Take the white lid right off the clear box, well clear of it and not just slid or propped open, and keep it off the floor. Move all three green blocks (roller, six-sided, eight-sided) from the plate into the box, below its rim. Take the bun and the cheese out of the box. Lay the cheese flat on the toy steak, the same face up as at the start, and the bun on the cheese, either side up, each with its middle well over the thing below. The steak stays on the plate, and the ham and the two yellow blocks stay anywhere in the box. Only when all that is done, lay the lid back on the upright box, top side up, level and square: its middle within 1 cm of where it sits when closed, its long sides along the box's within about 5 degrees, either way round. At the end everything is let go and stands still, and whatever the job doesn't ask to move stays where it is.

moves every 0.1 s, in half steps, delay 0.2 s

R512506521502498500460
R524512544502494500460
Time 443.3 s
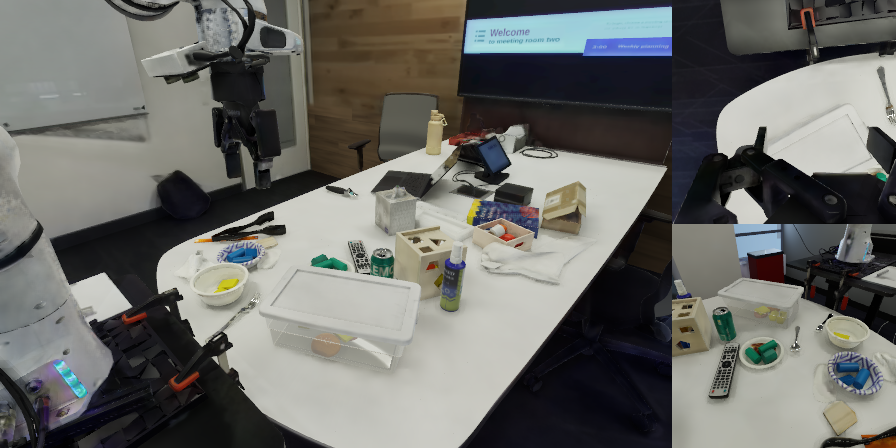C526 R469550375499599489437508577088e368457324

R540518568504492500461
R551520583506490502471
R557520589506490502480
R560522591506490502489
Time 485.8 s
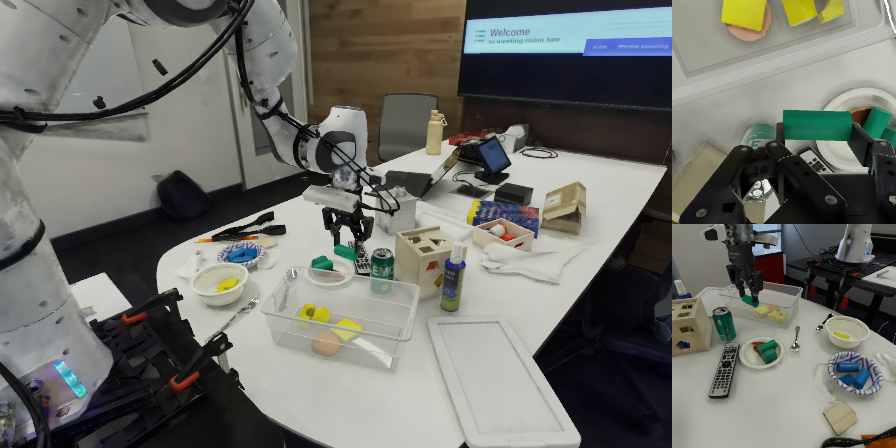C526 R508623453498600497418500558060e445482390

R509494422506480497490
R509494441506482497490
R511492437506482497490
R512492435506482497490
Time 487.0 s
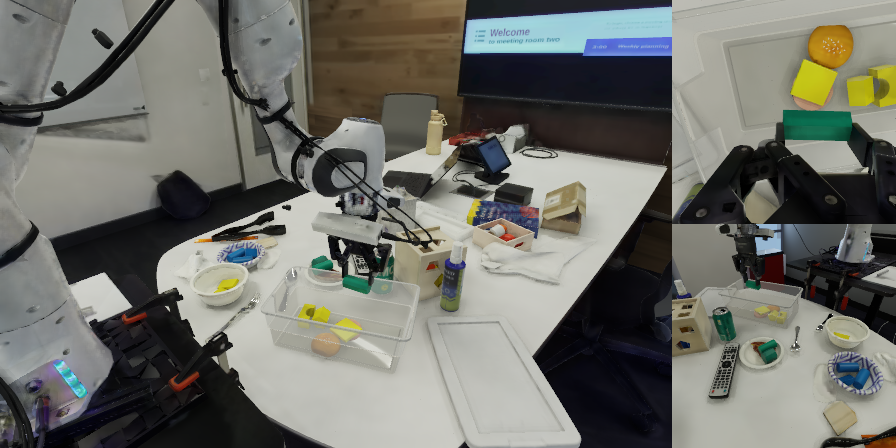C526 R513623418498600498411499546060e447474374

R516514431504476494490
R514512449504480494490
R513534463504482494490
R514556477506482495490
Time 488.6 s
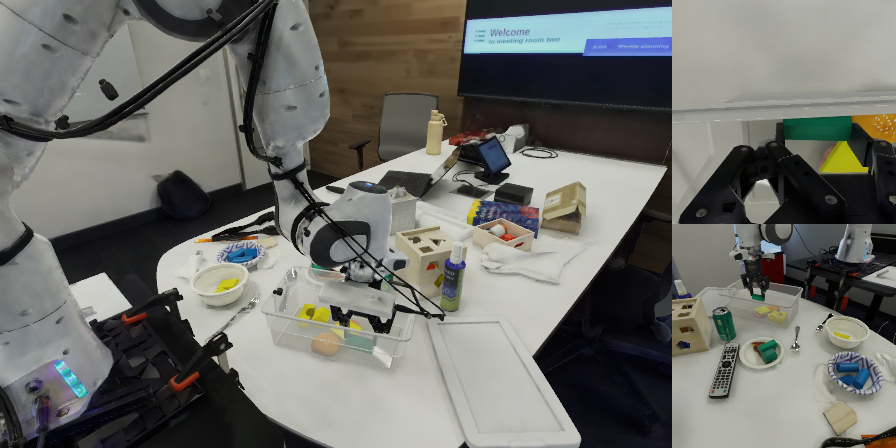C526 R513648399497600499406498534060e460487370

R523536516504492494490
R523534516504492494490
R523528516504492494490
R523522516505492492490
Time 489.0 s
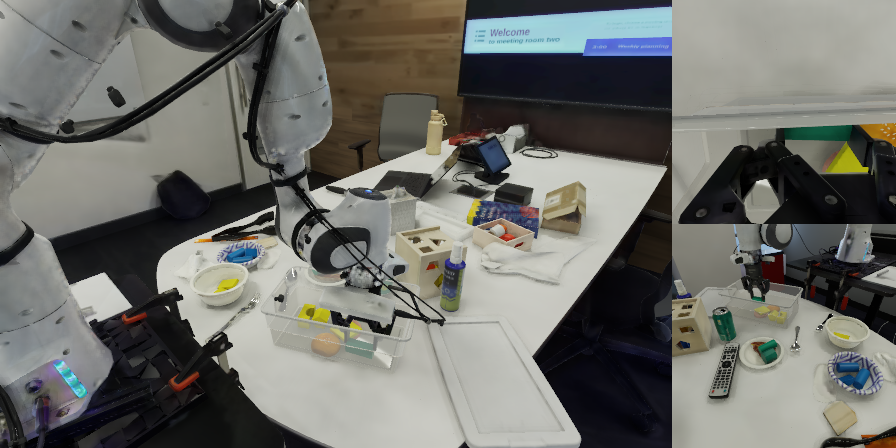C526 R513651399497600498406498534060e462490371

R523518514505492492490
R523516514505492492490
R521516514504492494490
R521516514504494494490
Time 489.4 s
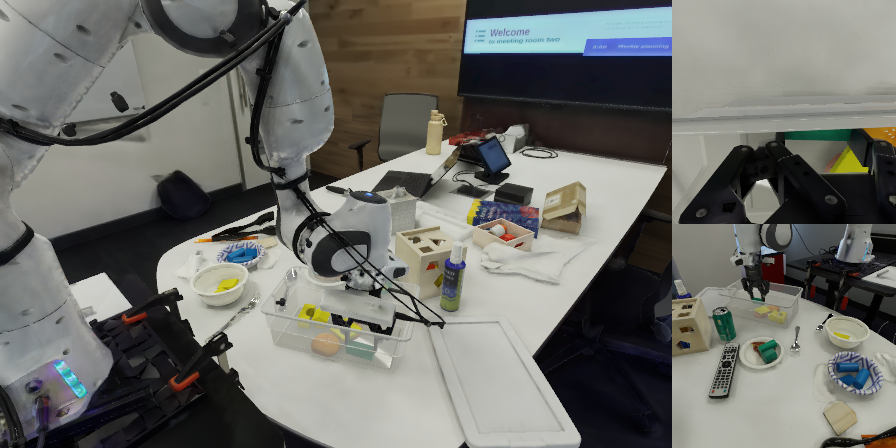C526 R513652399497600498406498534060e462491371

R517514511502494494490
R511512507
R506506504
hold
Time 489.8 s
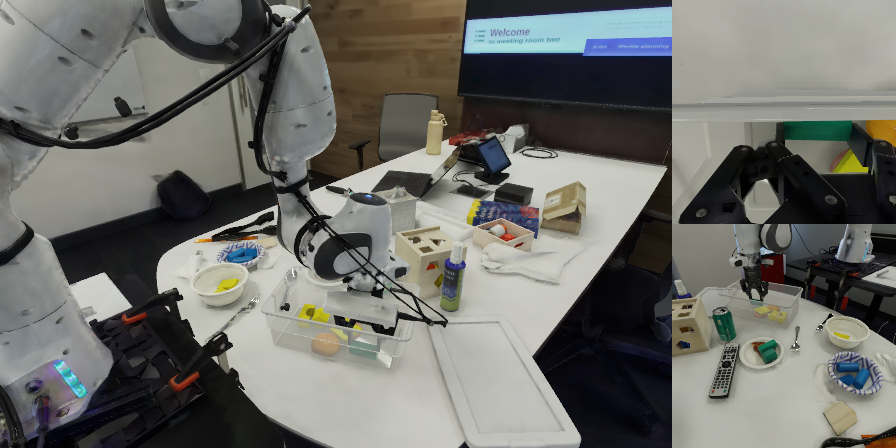C526 R515653401500600499405500531060e463492371

hold
R500496498
R498496498
R498496498
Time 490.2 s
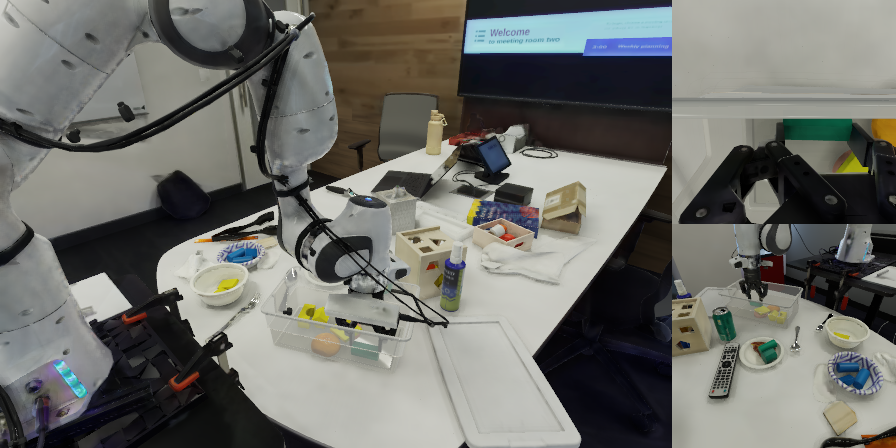C526 R516654401500600500405501530060e464494371

R498496498
R498496498
R498496498
R498496500
R498496500
R498496500
R498496500
R498496500
R498496500
R496496500
R496496500
R496498500
R494498499
R494500499
R496500500
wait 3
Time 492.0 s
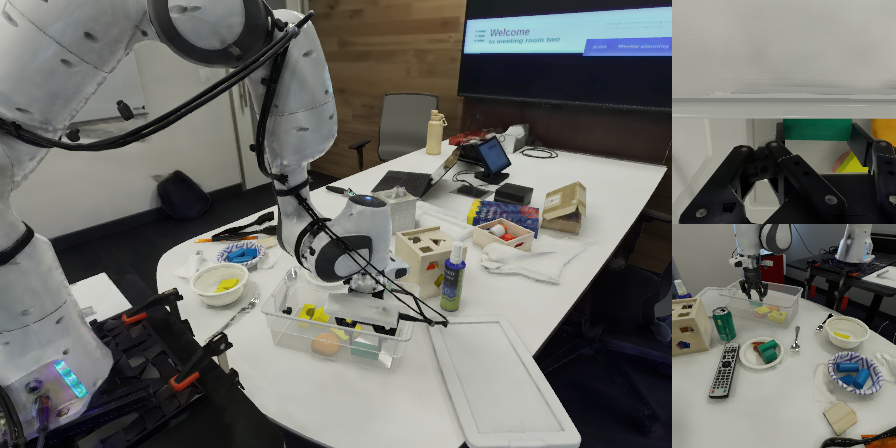C526 R516654401501600500405501530060e464493371

R500500498500502502514
R500500498500502502512
R500500498500502502512
R500500500500502502506
hold
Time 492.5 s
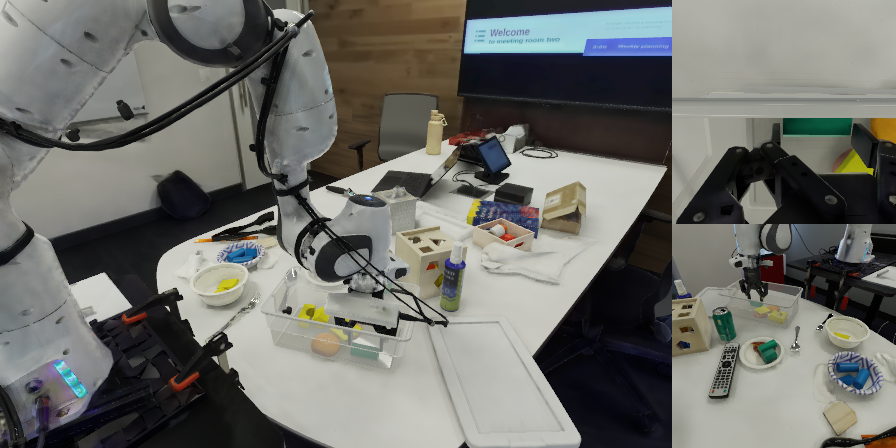C526 R516654401500600500405501530069e464493371

hold
hold
hold
hold
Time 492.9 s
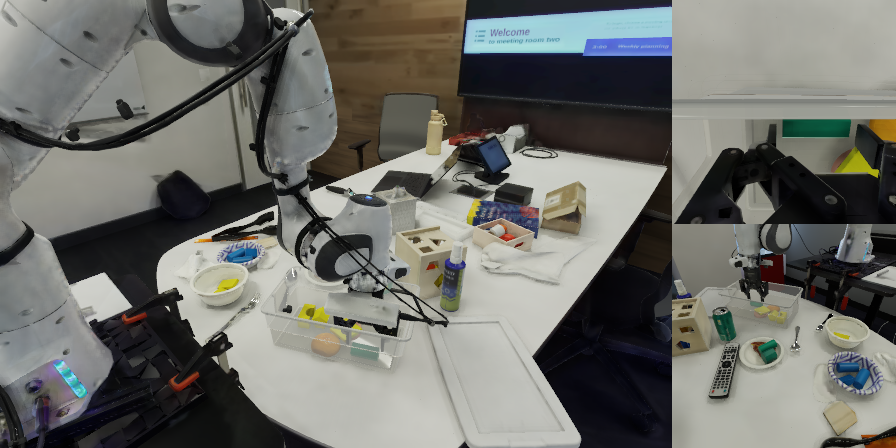C526 R516654401500600499405500531072e463493371

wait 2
R502474502
R502448504
R500406504502494500500
R494372503502488500500
R478362524500474500509
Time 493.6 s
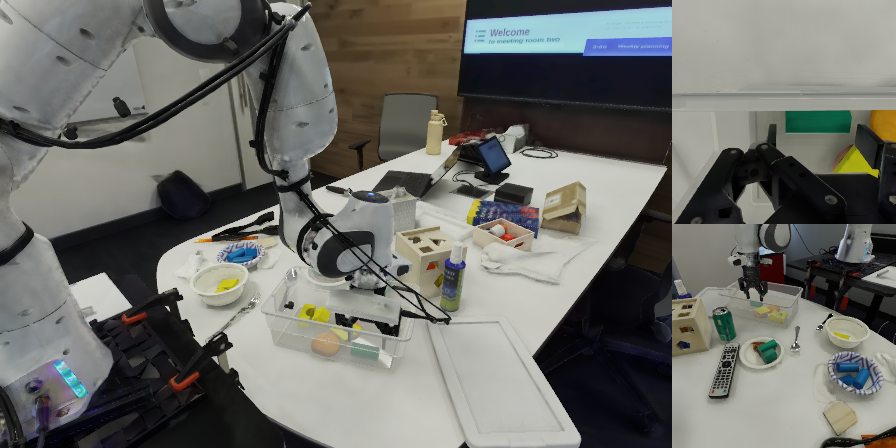C526 R517651401500600499405500531072e462491370

R466362541500460500509
R455400562500456500506
R450436574500458500500
R452468574498460500500
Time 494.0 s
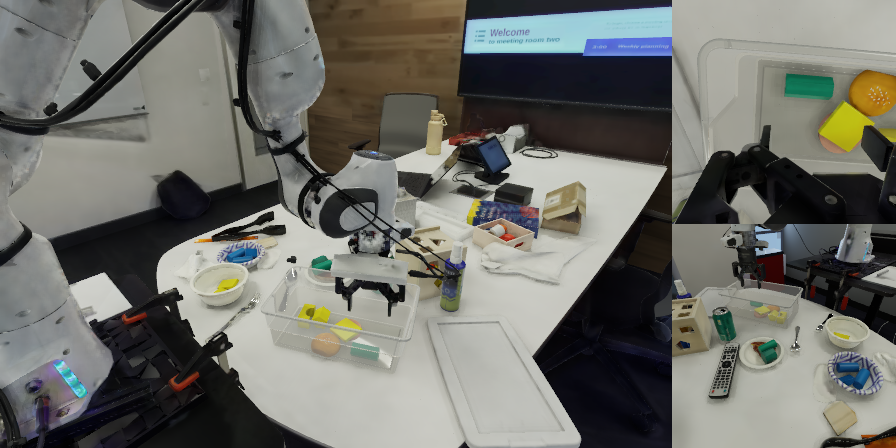C526 R517632407500600500402500521081e455479367

R457492577498464500500
R461502581498466500500
R467504585498466498500
R474506592498466498500
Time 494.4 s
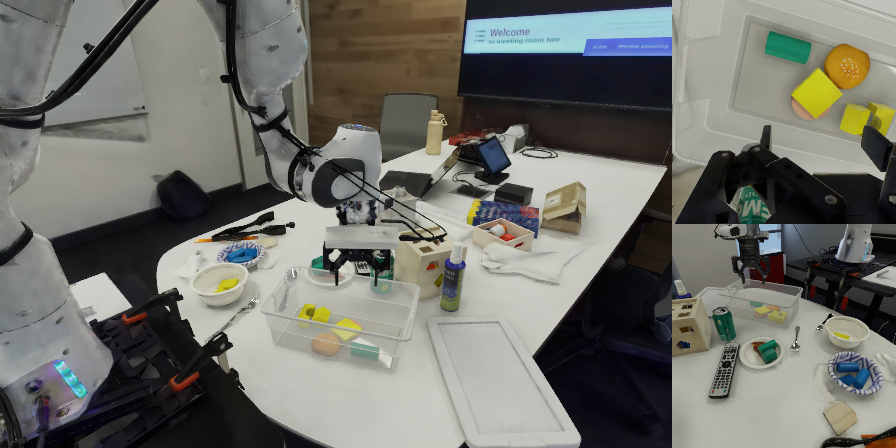C526 R510625419499600501400499504081e450475369

R478510594500466498500
R480514597500468498500
R480518597500468500500
R480520599498468500500
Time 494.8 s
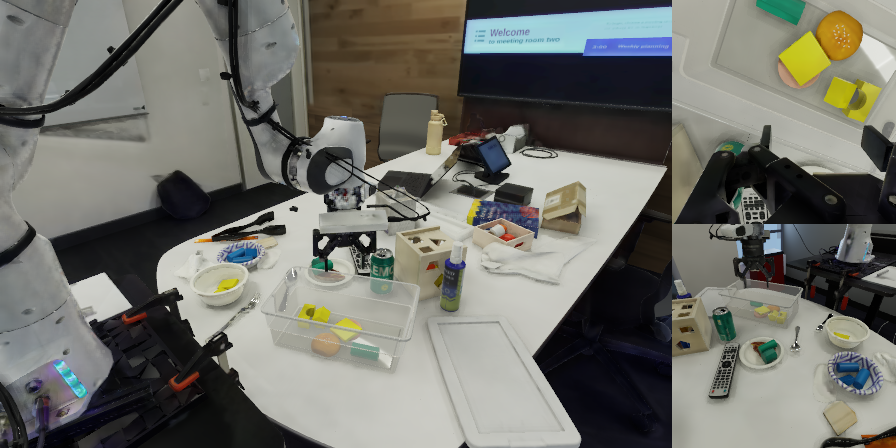C526 R505623432500600500400500490081e448475374

R479522601500468500500
R481522601500468498500
R479522601500468498500
R479524601500468498500
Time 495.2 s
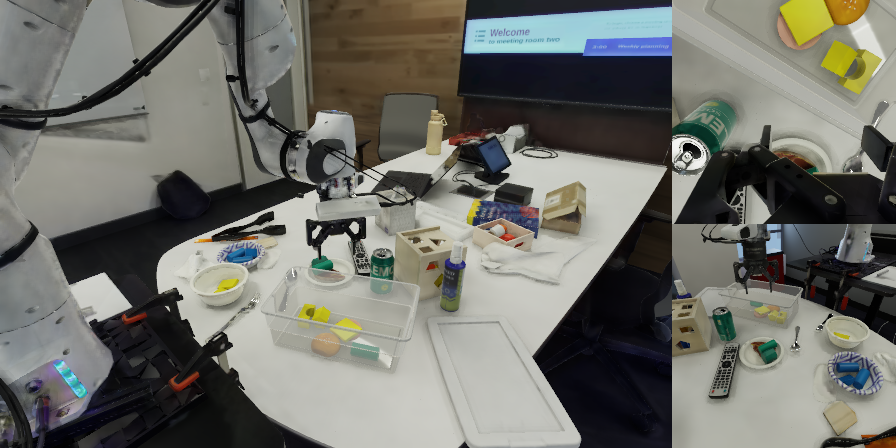C526 R500623446499600500403500477081e448477379

R479526603500466500500
R479528605500466500500
R481530603498464500500
R484546597500464498500
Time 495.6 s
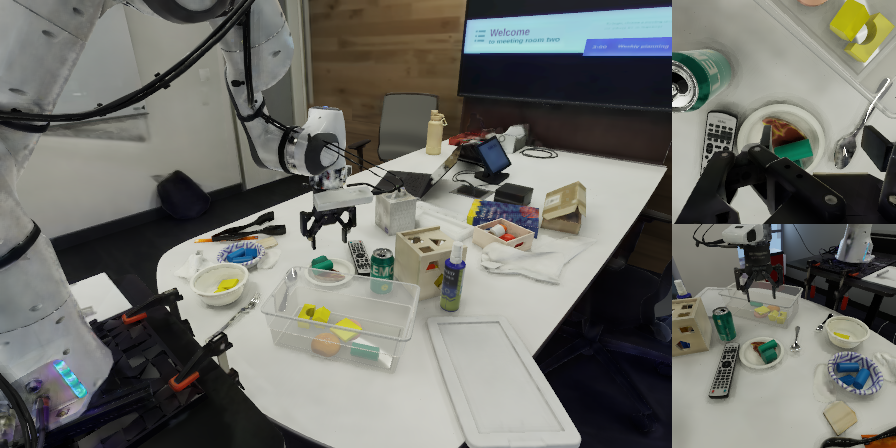C526 R495623460500600500407500464081e448481385

R487558585500464498500
R490564571500468500500
R493564560500472500500
R498550544500478500500
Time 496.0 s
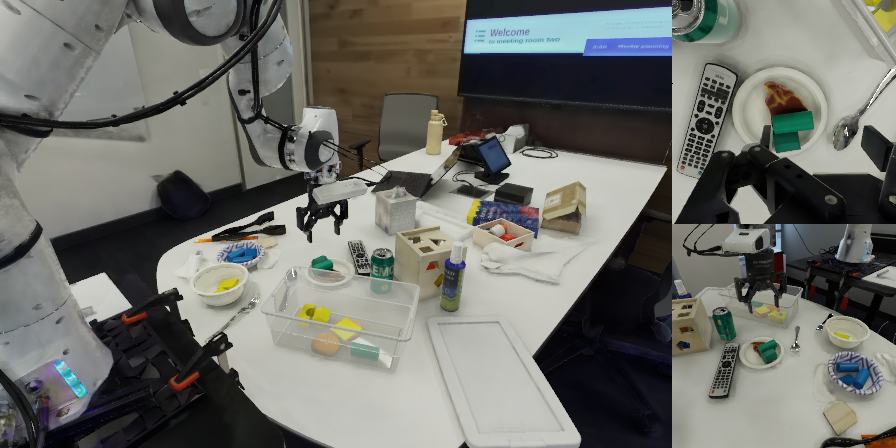C526 R491626472500600500413500450081e449486390

R501548532500482498500
R502546524500484498500
R500546520500484498500
R500544520500484498500
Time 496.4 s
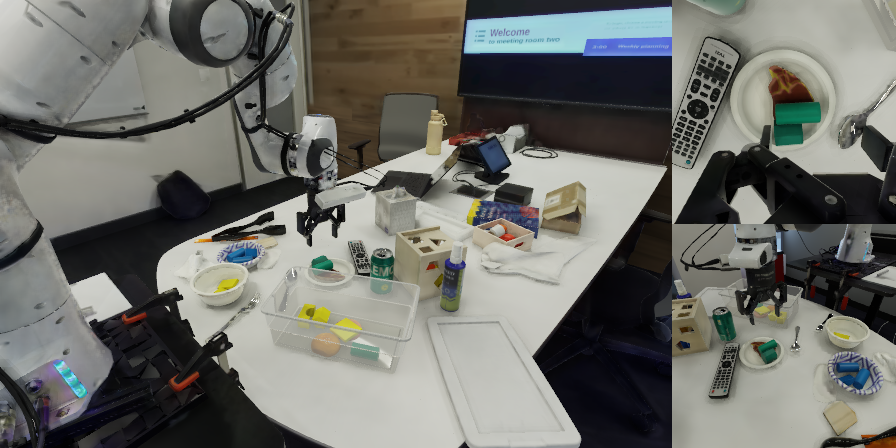C526 R491631477499600500417499443081e450492394

R500544520500486498500
R500542520500486498500
R498542518500486498500
R498540518500486498500
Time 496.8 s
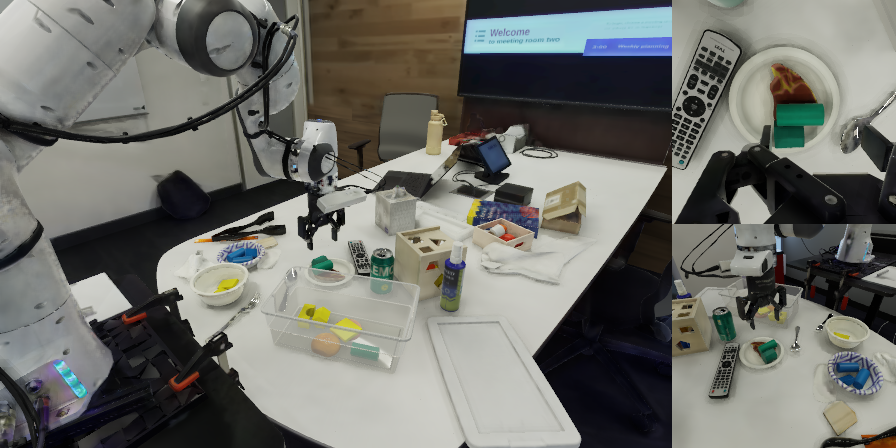C526 R491634478499600500420499440081e451495395

R499534516500488498500
R501528514500490498500
R501524514500492496500
R501522512500492496500
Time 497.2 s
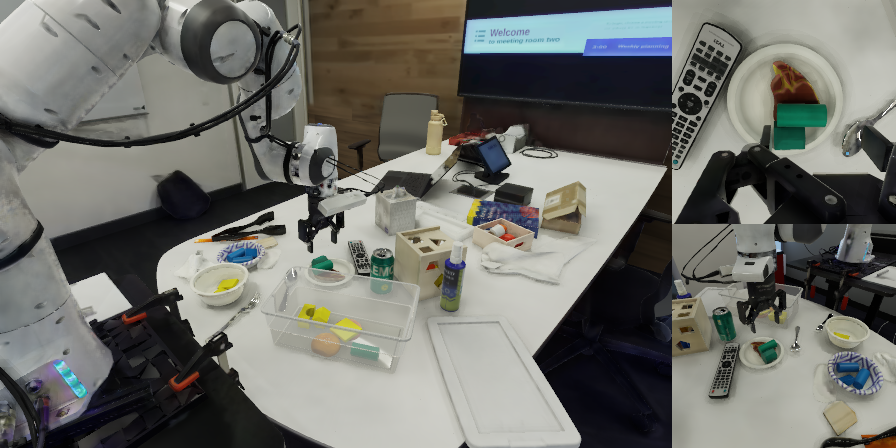C526 R490636478499600500421499438081e452497396

R499520510500494498500
R501516506
R506510504
R506504501
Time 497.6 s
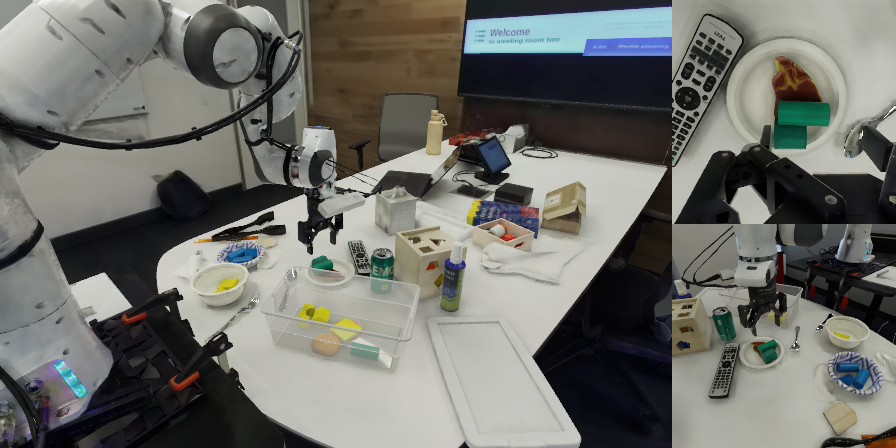C526 R490638480499600499423499436081e452499397

R504498500
hold
hold
hold
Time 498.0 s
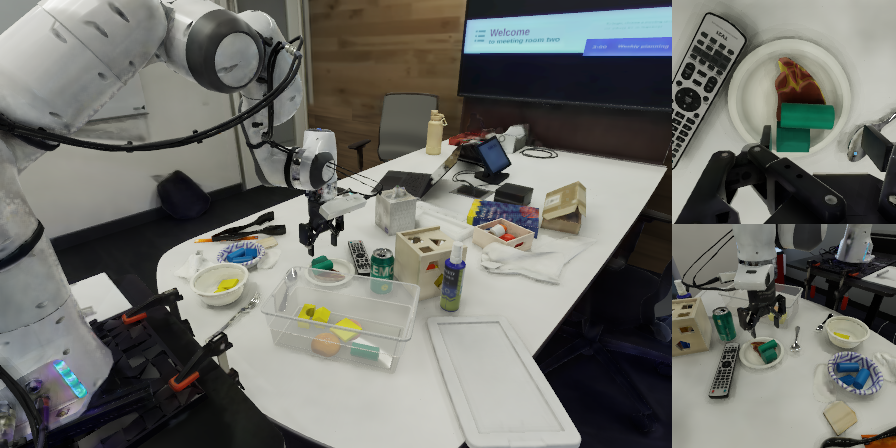C526 R491640480499600499424499435081e452500397

hold
R498498498
R498498498
R498498498
R498498498
R498498498
R498498498
R498498498
R498498498
R498498498
R498498498
R498498498
R498498498
R498516496500502500500
R498534496500504500500
R500548496
R500554500502508500500
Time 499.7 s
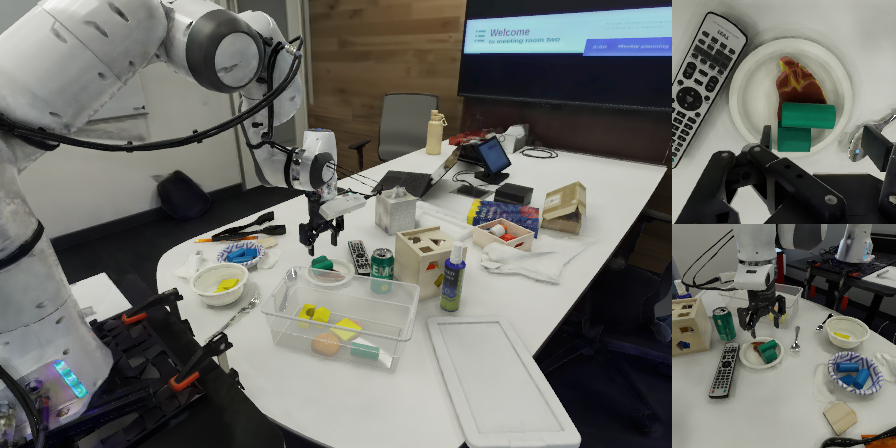C526 R491640480500600500424500435081e452500398

R500556504502508500500
R501544508502508500500
R503538510502506500500
R507532515502506500500
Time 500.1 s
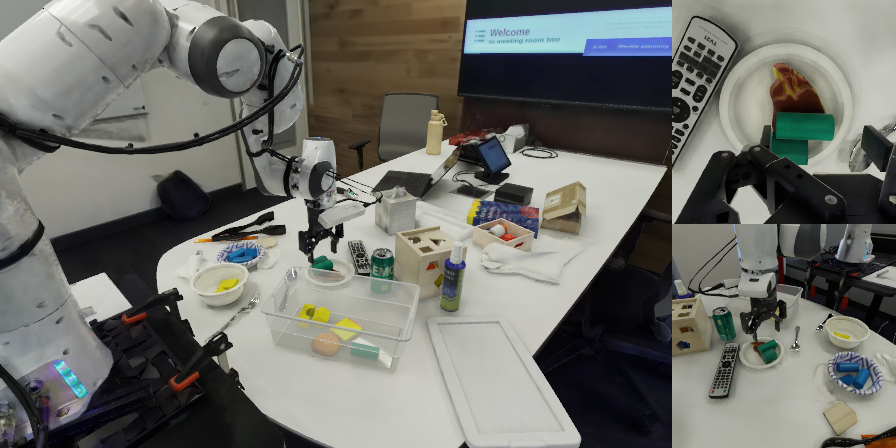C526 R490645478500600499423499437081e452502399

R509532515500506500500
R511534515500506498500
R509536515502506498500
R509538515502506500500
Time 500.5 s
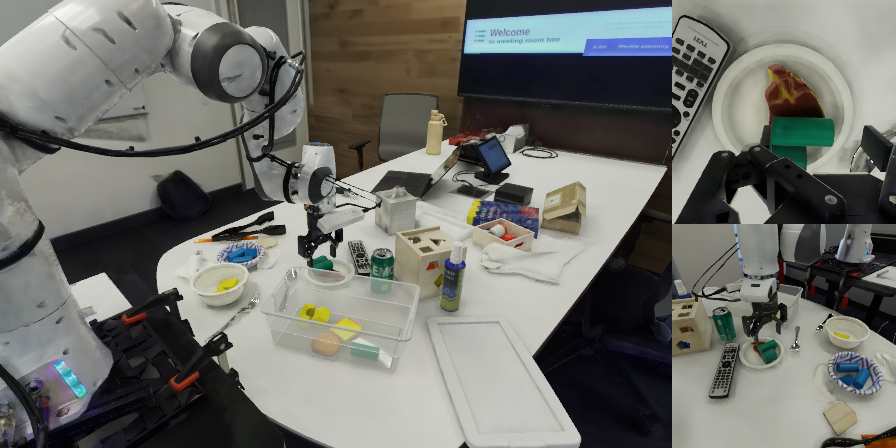C526 R490648477500600499422499437081e453504399

R509532515
R511526515
R511520517
R509516515
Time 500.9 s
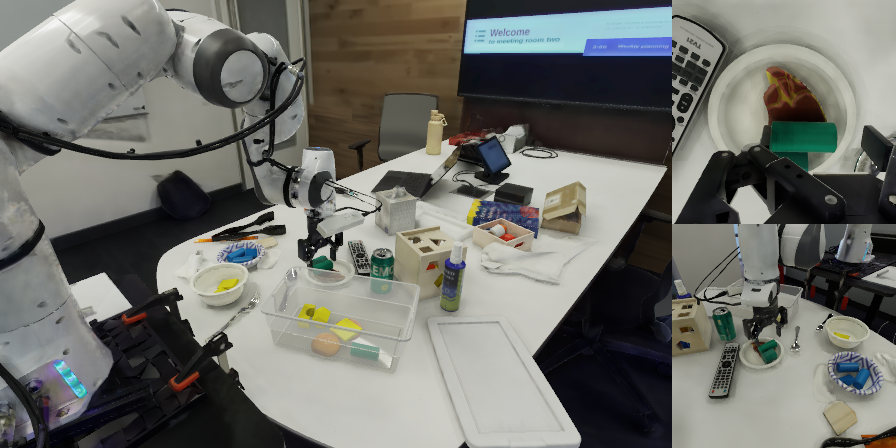C526 R490651477500600499421499438081e453506400

R507514513
R503512510
R499506506
R498502504
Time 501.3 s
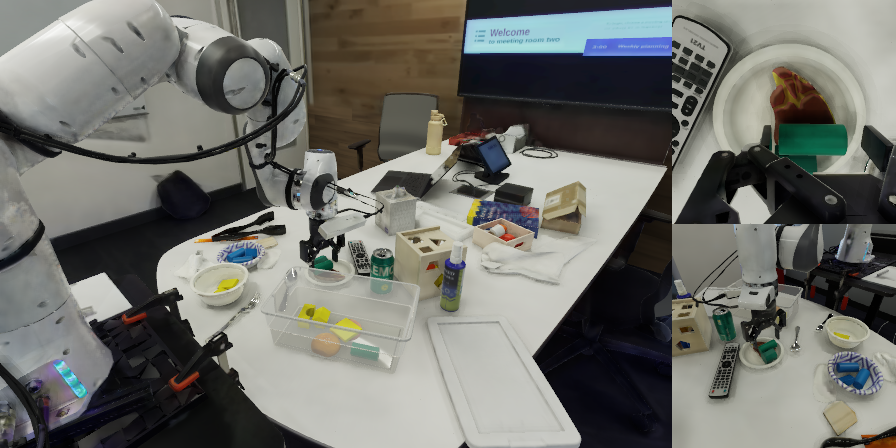C526 R491653479500600500420500439081e453508400

hold
R498496498
R498496498
R498496496
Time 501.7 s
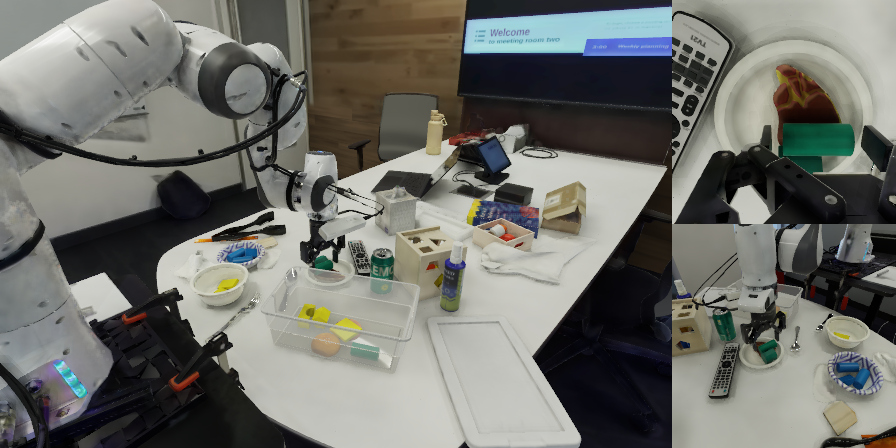C526 R491654480500600500420500440081e453510401

R498496496
R498496496
R498496496
R498496496
R498496496
R498496496
R498496496
R498496496
R498496496
R498496496
R498496498
R498498498
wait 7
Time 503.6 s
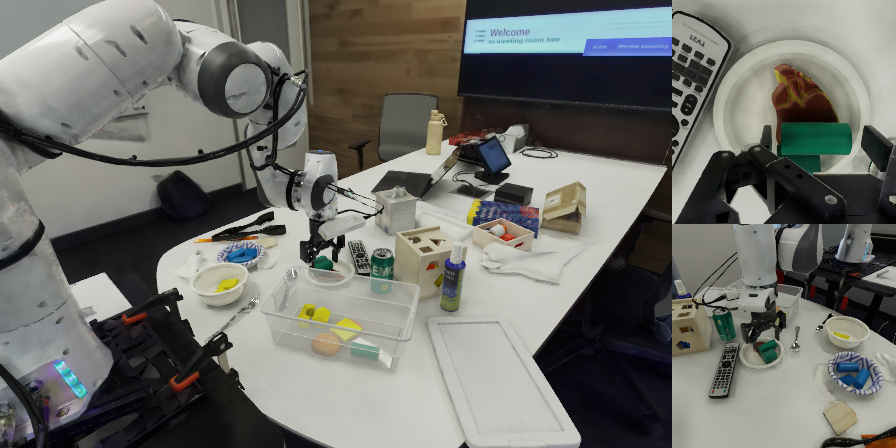C526 R491653479499600500420500440081e453510401

R502500500500500498460
R502500500500500498460
R502500500500500498460
R502500500500500498460
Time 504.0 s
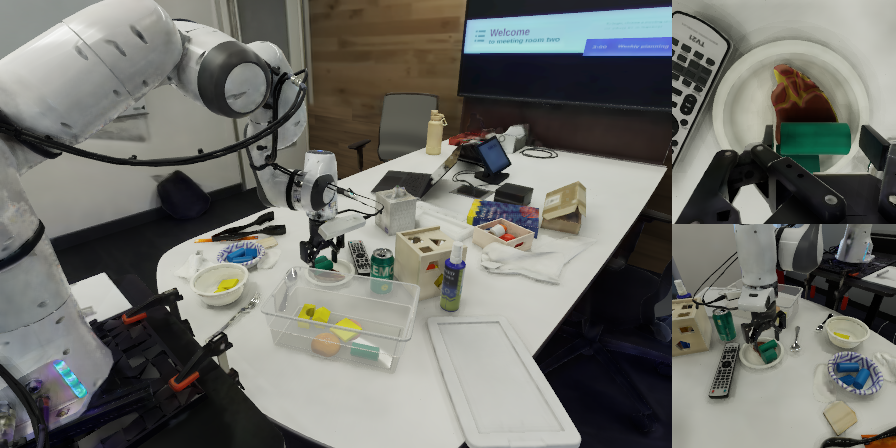C526 R491653479499600500420500439073e453509401

R502500500500500498460
R502502500500500500460
R502500500500500500460
hold
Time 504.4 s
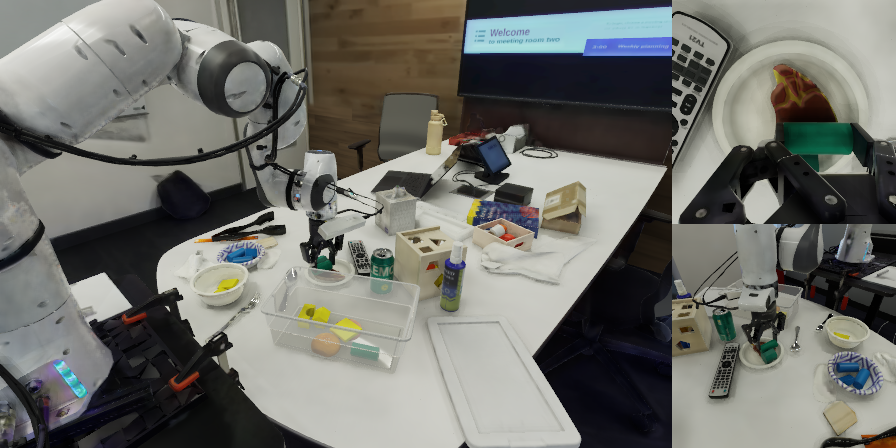C526 R491653479500600500420500439060e453509401

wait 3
R502474502
R502446502
R500402500500508498490
R494370498500518498490
R494350481500530500490
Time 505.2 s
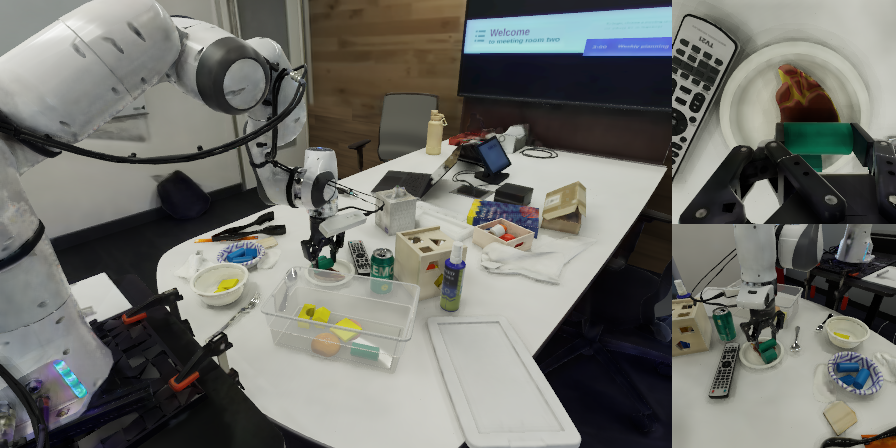C526 R492650480501600501420501440060e453507400

R493342467502540502490
R503372442500540502490
R511404423500540502490
R515436415500536502490
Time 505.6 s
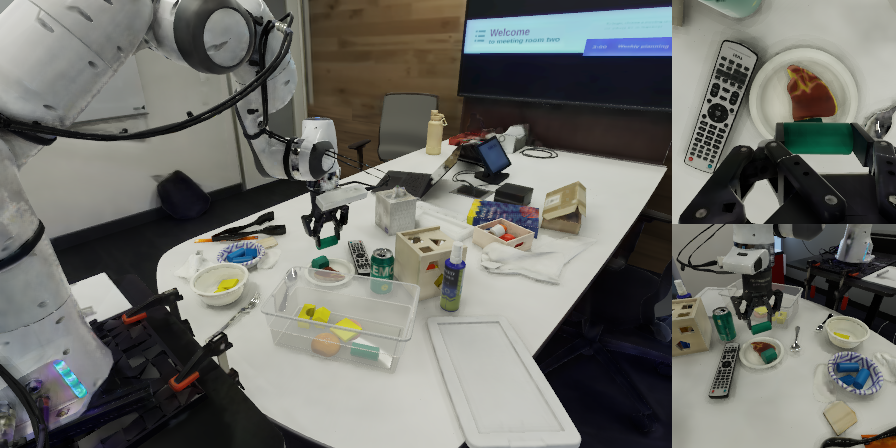C526 R495630480505600502413505451060e449493396

R522466410500534502490
R526484412502532502490
R531492414504530500490
R519496443504520502490
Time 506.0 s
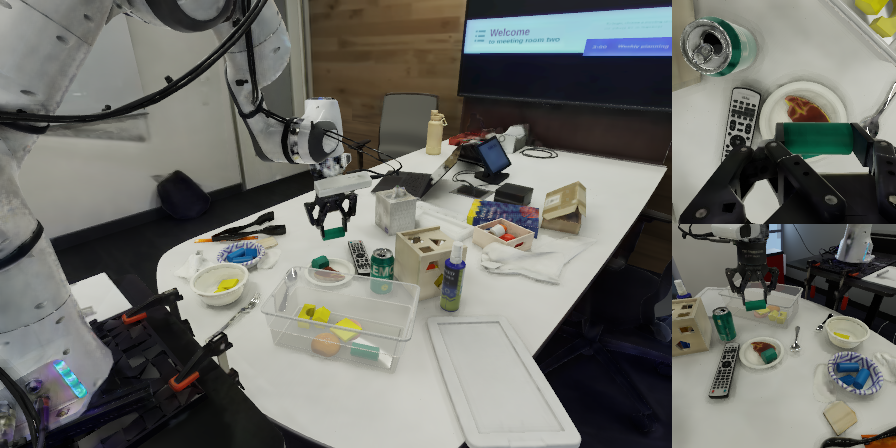C526 R500619467507600500406506468060e446482389

R521496446504520500490
R525496444506522501490
R532496434506524499490
R524496450506518501490
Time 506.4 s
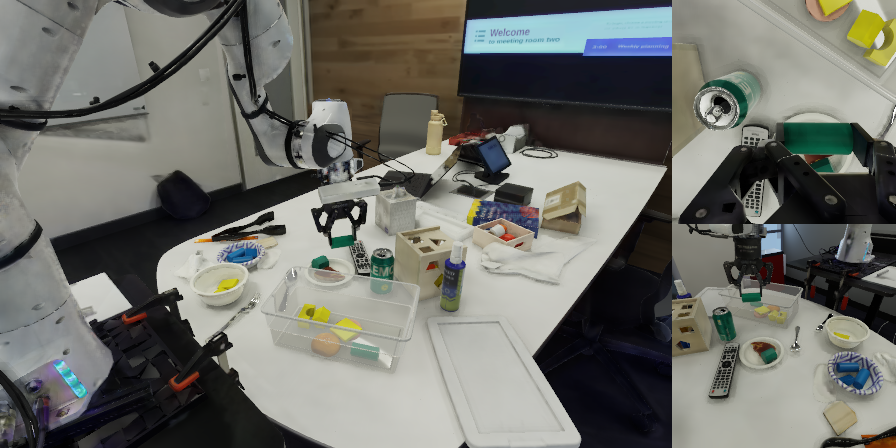C526 R505619456508600499403507479060e446479385

R526494448504520500490
R529494446504522500490
R535494437506524499490
R526496454506518499490
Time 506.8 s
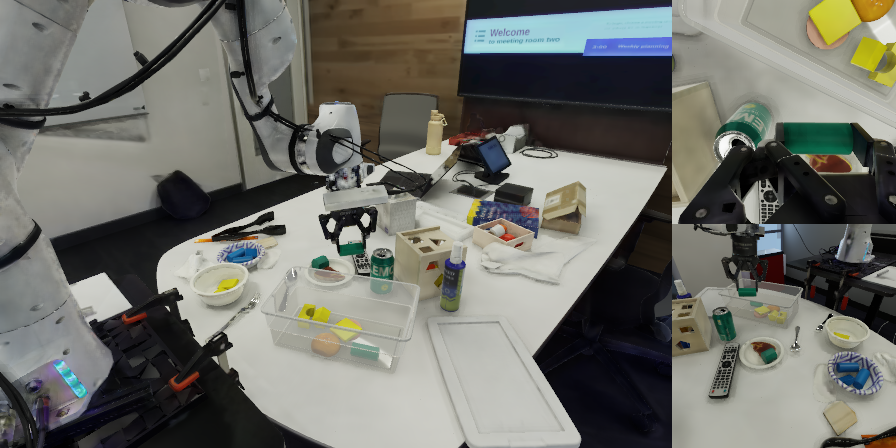C526 R511619446509600498401509489060e447477381

R528498448506520499490
R531500444506522499490
R535502437504526498490
R528500454504520500490
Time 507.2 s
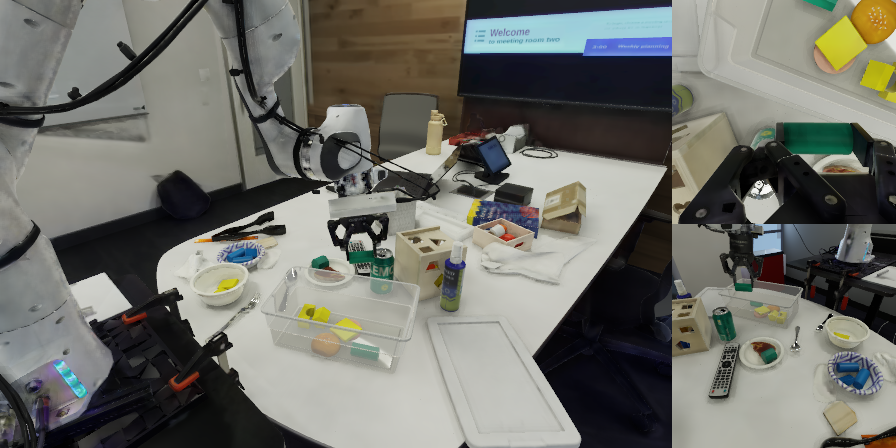C526 R516619436510599498401510499060e447476378

R528516456504522498490
R528530458506526499490
R530544452506530497490
R525570464504530496490
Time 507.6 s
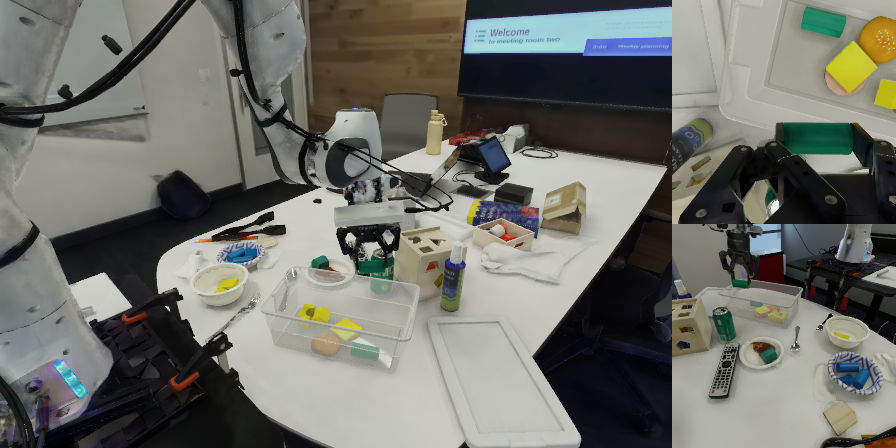C526 R522620426512599496401512510060e448476376

R520592482504528498490
R516608497504526498490
R513586511504516498490
R516588519502510498490
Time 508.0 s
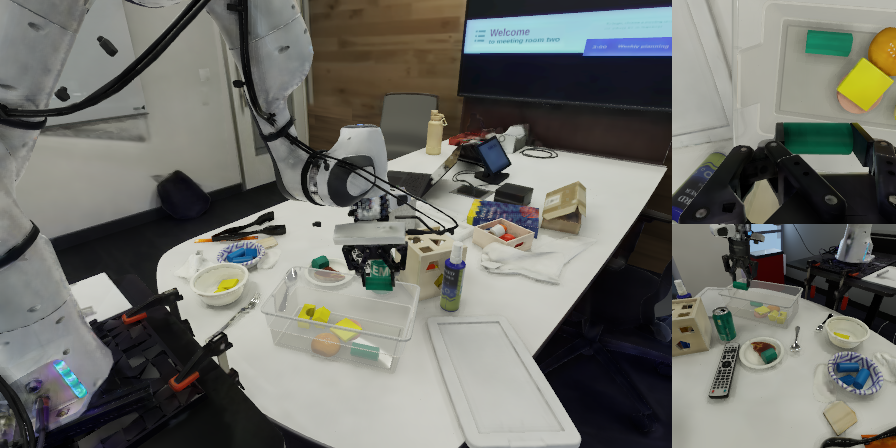C526 R524627417513599495404514525060e451478376

R520584522
R520584522
R520582520
R520568520
